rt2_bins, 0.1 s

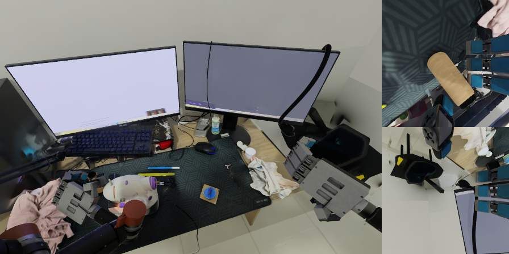R 483 -408 227, 65 -67 -36, -73 -41 -55, 72, tips -99 -54 143, -120 -142 145, -93 -158 142, -66 -175 139. L 554 415 85, 73 -5 -68, -2 100 -10, 42, tips -100 64 137, -102 120 137, -74 133 134, -45 144 128. Base. Camera 128 1 743, 75 1 -66, 0 -100 -1

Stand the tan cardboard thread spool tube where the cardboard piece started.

0 128 128 128 128 128 128 121 128 128 128 128 128 128 128 128 128 128 128 128 128 129 128 128 128 128 191 128 130 127 131 123 126 131 124 126 130 124 125 128 128 128
